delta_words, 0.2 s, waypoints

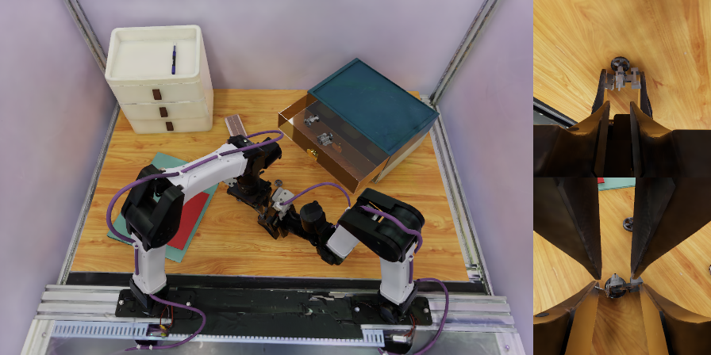R -13 930 416, -82 26 51, 52 -2 85, 45. L -26 884 421, -1 100 1, 52 0 85, 19. Camera 957, -1 86 51, 100 1 0

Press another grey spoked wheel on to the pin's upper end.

R right 0 close 6 L right 2 up 17 away 36 tipaway 1 open 19
